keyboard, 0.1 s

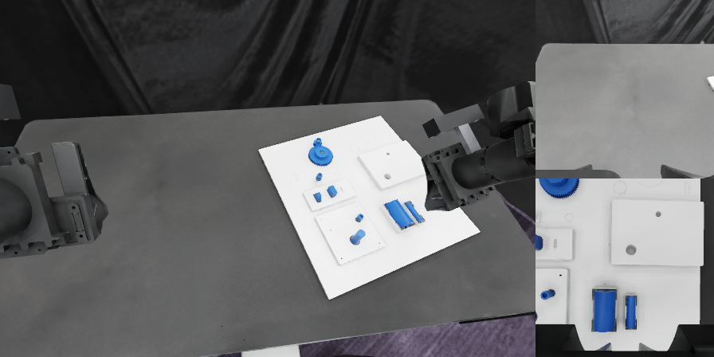R 347 438 233, -11 93 34, 93 -2 38, 30. L -233 304 135, -11 68 72, 99 1 15, 74. Camera 536, 3 84 54, 100 -4 0

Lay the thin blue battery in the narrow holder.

R> x1
